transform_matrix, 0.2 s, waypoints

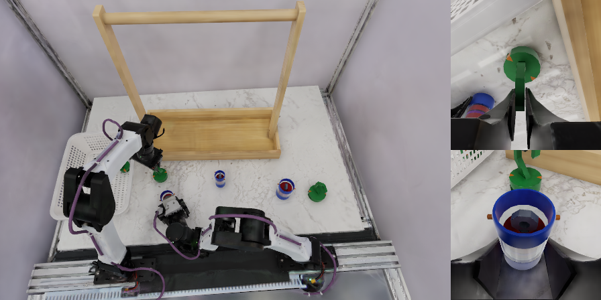R 227 165 26, 91 39 -12, 40 -92 3, 48. L 347 215 83, 11 23 -97, 89 -46 -1, 10. Camera -105 -36 965, 50 -2 -87, -6 -100 -1
right matrix: 0.095 0.398 0.913 0.227 0.078 -0.917 0.391 0.165 0.992 0.034 -0.118 0.026; gripper: 0.048
left matrix: 0.449 0.887 0.106 0.347 0.858 -0.461 0.228 0.215 0.251 -0.012 -0.968 0.083; gripper: 0.010

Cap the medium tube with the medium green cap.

right matrix: 0.094 0.390 0.916 0.228 0.064 -0.921 0.385 0.165 0.994 0.022 -0.111 0.029; gripper: 0.006
left matrix: 0.448 0.888 0.106 0.347 0.858 -0.460 0.229 0.215 0.252 -0.012 -0.968 0.083; gripper: 0.000
